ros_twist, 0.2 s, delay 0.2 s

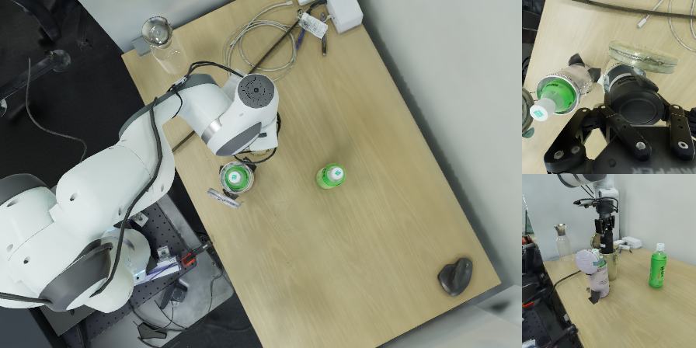R 511 53 219, -2 -1 -100, 94 33 -2, 65. Camera 399 -127 1361, 4 6 -100, 81 -58 0

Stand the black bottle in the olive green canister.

twist: {linear: {x: -0.001, y: 0.001, z: -0.030}, angular: {x: 0.00, y: 0.00, z: 0.00}}
gripper: {position: 0.025}
